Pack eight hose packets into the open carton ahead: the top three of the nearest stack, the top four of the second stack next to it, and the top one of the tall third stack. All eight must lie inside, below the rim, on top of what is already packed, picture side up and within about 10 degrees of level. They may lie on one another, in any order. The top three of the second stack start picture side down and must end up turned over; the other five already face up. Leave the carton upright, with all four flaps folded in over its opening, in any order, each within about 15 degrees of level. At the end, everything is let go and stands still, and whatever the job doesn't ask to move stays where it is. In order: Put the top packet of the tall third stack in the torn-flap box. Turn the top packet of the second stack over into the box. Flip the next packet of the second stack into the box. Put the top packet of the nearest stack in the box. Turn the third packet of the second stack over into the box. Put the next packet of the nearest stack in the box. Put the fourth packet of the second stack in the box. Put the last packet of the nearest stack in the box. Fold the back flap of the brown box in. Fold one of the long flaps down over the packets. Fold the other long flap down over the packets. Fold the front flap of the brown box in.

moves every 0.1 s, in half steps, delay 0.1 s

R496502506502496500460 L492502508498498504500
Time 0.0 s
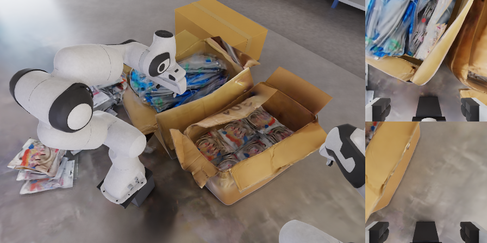C552 R644694344500600499584500446078e582608247 L482696444496600498583502445079e423608348

R491504512504490500460 L483504517496498508500
R479510529506480498460 L464508536495494514500
R472514541508472498460 L452508548495494518500
R461520560510460498481 L433512559495492526500
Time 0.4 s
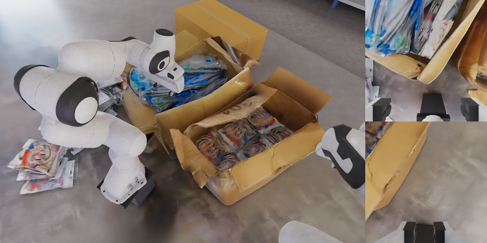C552 R641694348501600503590500456009e584607247 L477697449489599496585507447078e427606352

R455524568510452498500 L425512564495490528500
R449526576512448497500 L411516568497490532500
R448526581514444499500 L403518571501492532500
R448524582514444501500 L393522567506492534500
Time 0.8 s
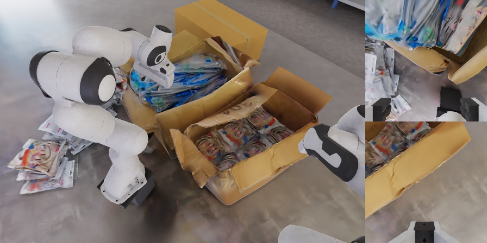C552 R631699362501599511600500491000e591604253 L460700462469595492585524453078e435602363

R448526581514444503500 L391524565507492532500
R446526583514444505500 L385528559511496532500
R444528585516446507500 L383530557513498531500
R438536597521448511500 L380534550515500529500
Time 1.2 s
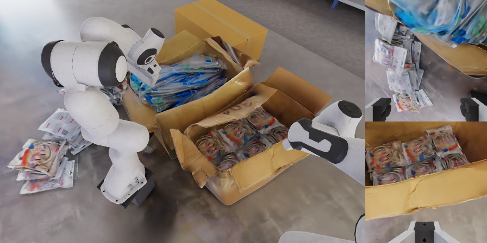C552 R619704379493598520594500533000e599602267 L436705474448585495579546459078e439601375

R433542607525452515500 L382538545517502527500
R433548609527462519500 L388546541519504525500
R461530568519482513500 L439530523513504513500
R463526564519484515500 L441534521513504513500
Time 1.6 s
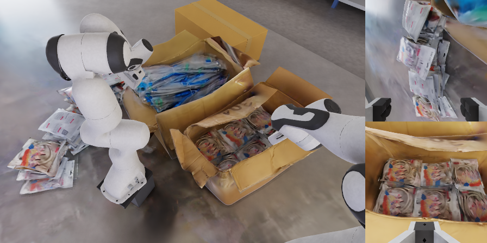C552 R604714401474591532579501561000e602603289 L411714483433574506568564465078e438602387

R474514539515486511500 L465512516508504510500
R459532568519490519500 L437540519513506513500
R474530549515496511500 L467528514508504508500
R455536574525494521500 L445538519513506513500
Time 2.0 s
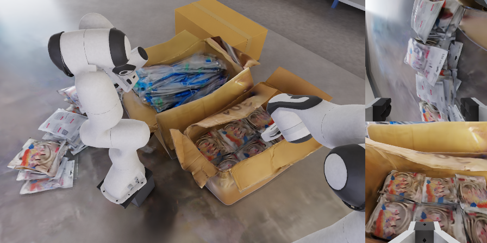C552 R598718409464585539574501567000e599605300 L403718485428568512562572468078e437603392

R468524548517496513500 L467522516508504508500
R459540566519498517500 L447538518514508509500
R453552576521500519500 L441548519517508511500
R440562587521500517500 L431558519519512515500
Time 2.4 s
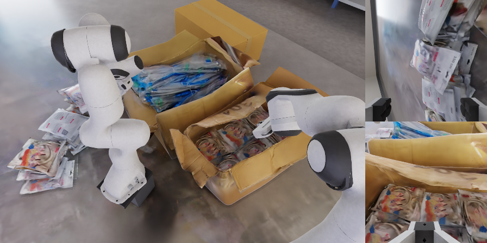C552 R590724421453574549573501569000e597611313 L393724488423561521555579472078e435605401

R451570572510500508500 L437562519517512513500
R457538556 L453546518517514511500
R458516552 L461538512514512509500
R466468544 L472528505510508506500
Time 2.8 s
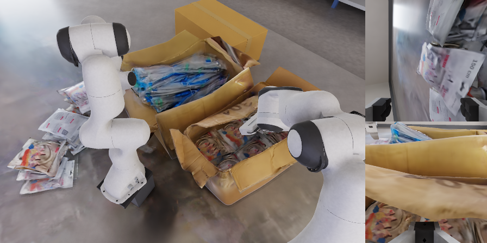C552 R579735435449567553572500569000e594621327 L381735491420550533545586477078e433611414

R468428542 L482518507508506504500
R464402548 L494508504
R458414552 L498502502
R449446562
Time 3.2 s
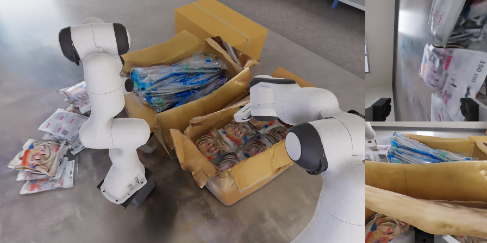C552 R572720444449567554572500569000e592620326 L378738492420547538542588480078e432613418

R443452573
R440466581
R438474583
R447492573
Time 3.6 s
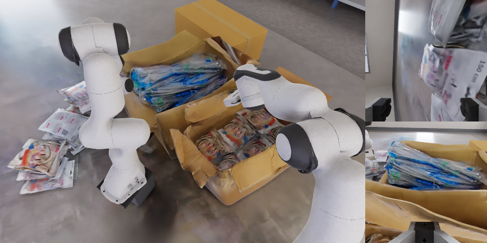C552 R560711458449567554572500569000e587625330 L378738492420547538542588480078e431613418

R457500562
R474506539
R483504527
R495502512
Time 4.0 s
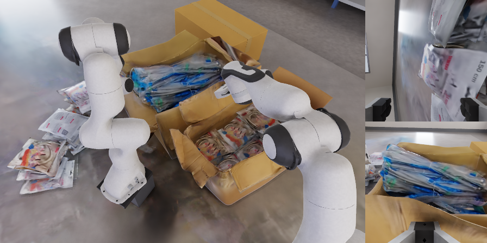C552 R551710469449567554572500569000e583632336 L378738492420547538542588480078e431613418

R500500506
hold
hold
hold
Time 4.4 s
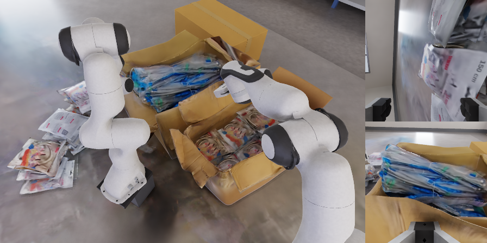C552 R551710470449567554573500569000e583633337 L378738492420547538542588480078e431613418

hold
R508496496 L500510500
R514492491 L500520500500502502500
R535480474 L498544500500504504500
R550470464 L498560500502504506500
R574456445 L496574502504506506500
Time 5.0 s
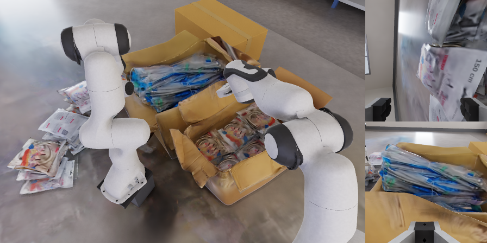C552 R556708467450568554573500569000e585630334 L377744492421546540541589479078e431616422

R585450436 L492576504504506506500
R598446421500502500500 L478558511502504504500
R602446413 L469540517
R602450407496502498500 L467520522
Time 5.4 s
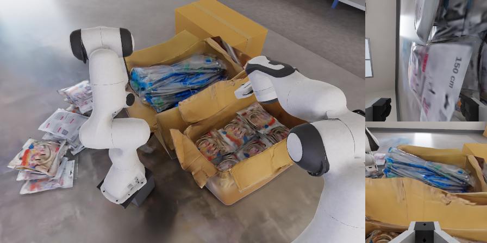C552 R575697454450567554574500568000e593617322 L375757493420542543537591479078e430626434

R600452407494502496500 L471516517
R606452413494504494500 L479516513
R608454417494504494500 L483514513
R617458425492504494500 L480512511
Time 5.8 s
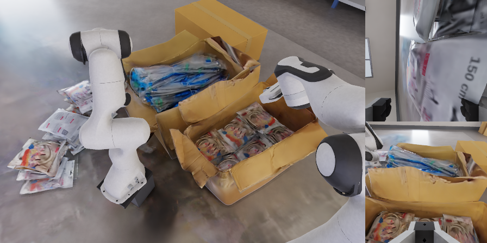C552 R597687437454571554575500566000e600607304 L369760496420542543537591479078e427630437

R619458432490504492500 L479512513
R624458444488504491500 L480512511
R626460452488504491500 L484512511
R630464464486504491500 L492504506500502500496
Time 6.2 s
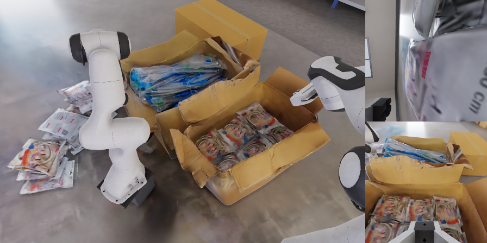C552 R624678424460577550578500563000e605603293 L365762498420542543537591479078e426632439

R633464470485502489500 L498496502
R625466480485502489500 L498482500500500500481
R618472489486504491500 L498470500500500500488
R592480494488502493500 L496458502500500500474
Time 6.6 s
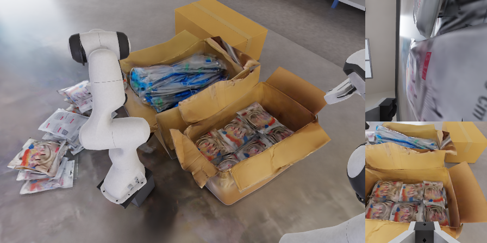C552 R651670417468584543580500560000e609604293 L364760499421542544537591479058e425631438

R574482495490502492500 L496454500500500500489
R544486496494500496500 L496458500500500500470
R528492497496500498500 L496462500500500500489
R510500500 L498478500498500500471
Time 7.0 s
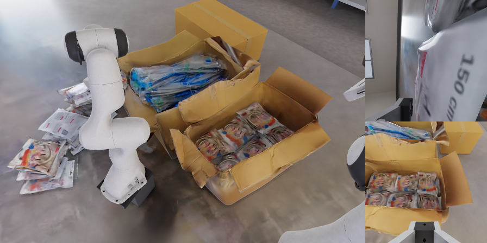C552 R665667416472588538581500559000e612605298 L363752499421542545537591480020e426626433

L500490500498498500490
L500496500500498500494
L502496500500498500494
L500488500500500500494
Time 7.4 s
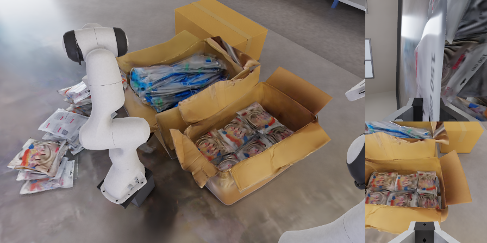C552 R666667416472588538581500559000e613606299 L363749500421542544537591480006e426624431

L500480500
L498464500
L496450500
L496432502
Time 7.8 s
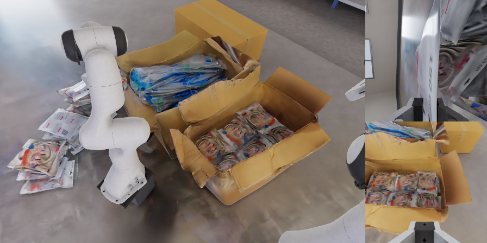C552 R666667416472588538581500559000e613606299 L362744500421542545537591479006e426621428

L496424500
L510422498498500502495
L522426491498502504495
L536436488500504506495
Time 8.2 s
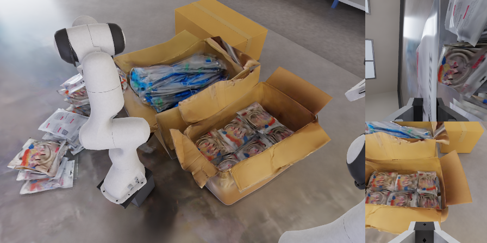C552 R666667416472588538581500559000e613606299 L363729500421542545536591479006e428614418

L536442488500504506495
L526460489498504506495
L518470493
L508488496
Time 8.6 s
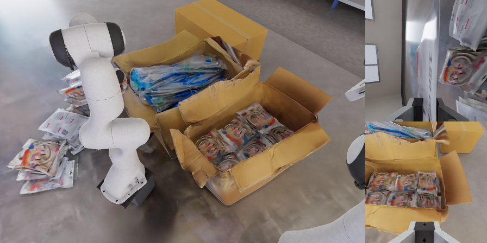C552 R666667416472588538581500559000e613606299 L369719498422540548533592477006e430608408

L502494500
hold
hold
L510494500500502502495
L518492499
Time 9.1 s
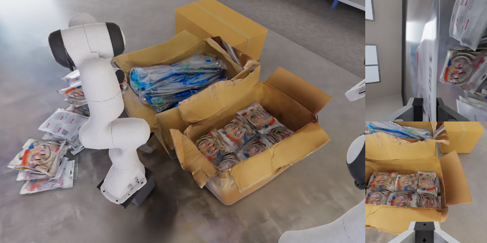C552 R666667416472588538581500559000e613606299 L370718498422540548532592477006e431607405

L544480500502508502495
L558470501504512502495
L580458500506518504495
L590456498506520504495
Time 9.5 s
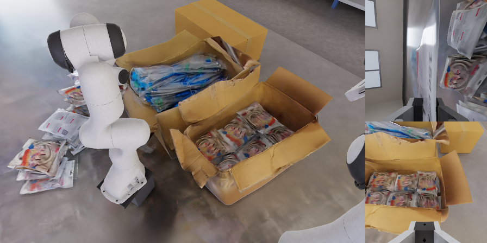C552 R666667416472588538581500559000e613606299 L380714498425539554530592476006e433605400

L606454497506522504495
L614452499508524504495
L622450496508526506495
L628450494508528506495
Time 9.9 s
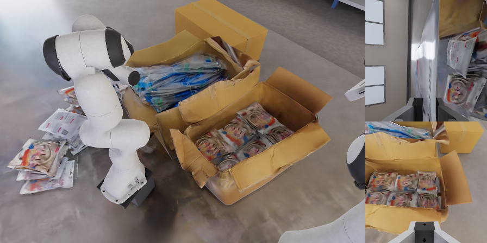C552 R666667416472588538581500559000e613606299 L402705499435534568524594476006e436602387

L636448492508530504495
L640448490508532504495
L643450485508534504495
L645452483508534504495
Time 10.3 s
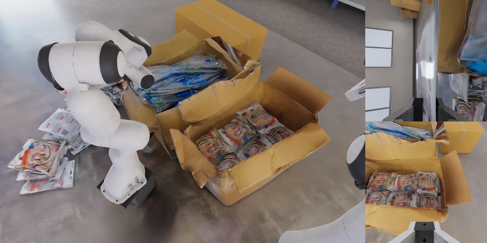C552 R666667416472588538581500559000e613606299 L432694497453528584516596477006e437601373

L649454481508534504495
L651452479508534504495
L651454475506534504495
L651454471506536502495
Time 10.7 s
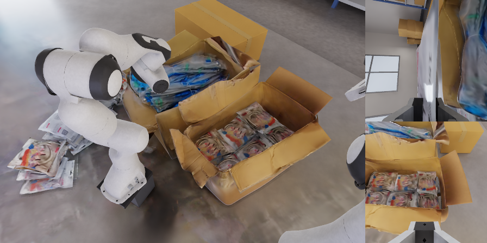C552 R666667416472588538581500559000e613606299 L464685493476522595508597479006e437602364

L653456469506536502495
L653460467506536504495
L650464463506534504495
L650466463506534504495
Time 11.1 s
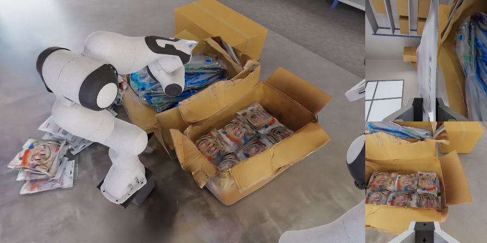C552 R666667416472588538581500559000e613606299 L497676485502518598500598482006e437602362

L648472461504534504495
L646476459504534504495
L640484457502532504495
L638490456502530506495
